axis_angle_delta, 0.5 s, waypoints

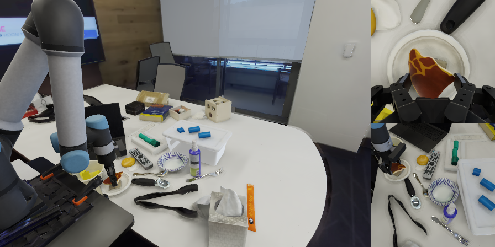R 333 -11 45, 0 -1 -100, -49 -87 1, 67. Camera -47 -660 653, 74 49 -46, 53 -85 -4

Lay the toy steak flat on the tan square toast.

position: -0.1 0.0 -0.7; rotation: -0.17 -0.12 -0.98 2.6; gripper: 2.8
